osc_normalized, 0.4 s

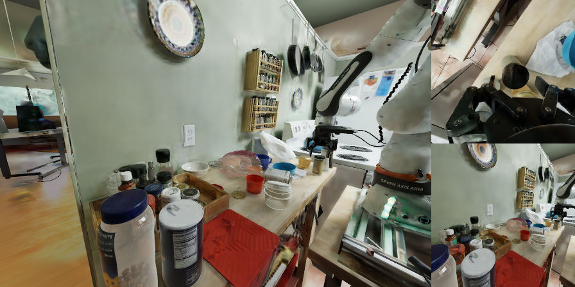R 275 -197 99, 1 0 -100, 81 58 1, 81. Camera 51 766 333, 73 -65 -21, -66 -75 2

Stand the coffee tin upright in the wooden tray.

[0.028, 0.259, 0.206, 0.047, -0.036, 0.225, -0.74]
